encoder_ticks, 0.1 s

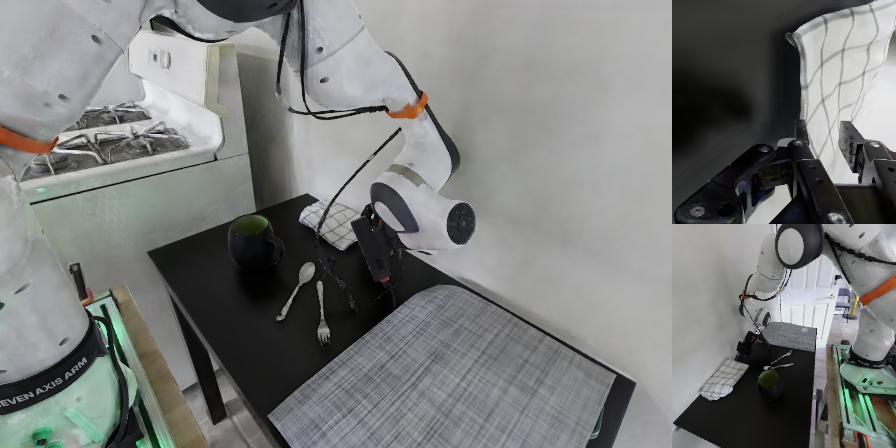R joints 5 45 -18 -107 85 112 -68, 623 63 43, 22 81 -55, -4 57 82, 26. Camera 91 -423 514, 56 63 -53, 76 -65 2
2099,2559,1848,831,3014,3318,1273,26

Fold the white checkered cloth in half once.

2097,2562,1849,833,3015,3317,1269,26
